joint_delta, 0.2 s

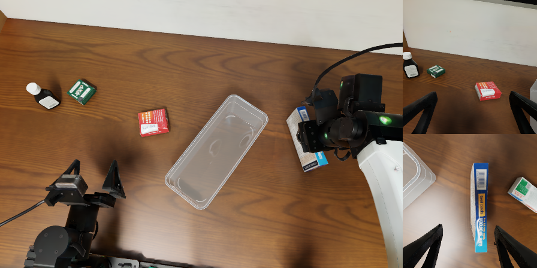R joints 0 99 83 -57 -2 -18, 386 -245 155, 28 4 -96, 29 -95 5, 62. L joints 0 2 1 -7 -3 -7, 243 260 176, 99 6 -12, 7 -99 11, 89. Camera 156 -1 761, 31 5 -95, 12 -99 -1

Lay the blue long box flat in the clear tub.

R492677741308518463498
